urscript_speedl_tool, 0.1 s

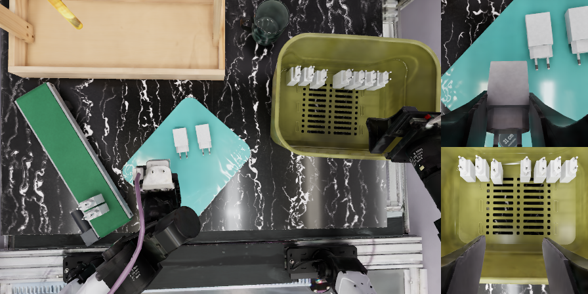R 333 466 54, 2 63 78, 100 0 -3, 56. L -117 621 -59, -8 64 77, 100 7 5, 36. Camera 741, 4 100 1, 100 -4 0

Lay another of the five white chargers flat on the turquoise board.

speedl(in_tool([0.000, 0.000, 0.000, 0.00, 0.00, 0.00]), a=5) # right
rq_move(91) # right
speedl(in_tool([-0.073, 0.118, -0.001, -0.04, 0.47, 0.06]), a=5) # left
rq_move(182) # left
